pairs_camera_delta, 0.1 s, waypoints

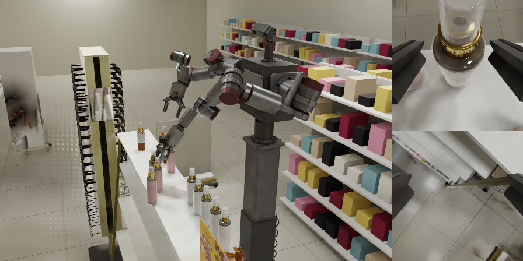R -155 -93 2334, -30 93 22, -83 -36 42, 82. L -195 152 1760, -59 80 10, -28 -32 90, 59. Camera 848, 0 -94 -34

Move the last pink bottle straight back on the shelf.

R: position x=+0 y=+0 z=+0 | L: position x=+4 y=-3 z=+0 rotation rx=+0.0 ry=+0.3 rz=-0.7 grip=+1
